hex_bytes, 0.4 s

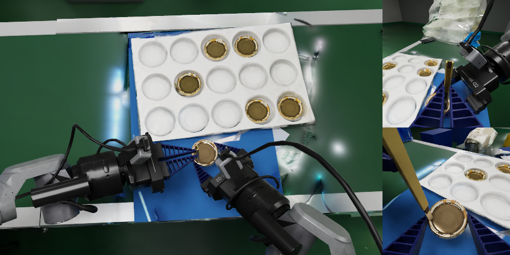R 41 813 190, -60 42 68, 75 1 66, 67. L 8 715 168, 95 15 28, 29 -7 -95, 10. Camera 879, 1 95 30, 100 -1 0

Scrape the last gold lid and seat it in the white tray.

80A7FE802800800800C128037317C98127DA8F8FFF
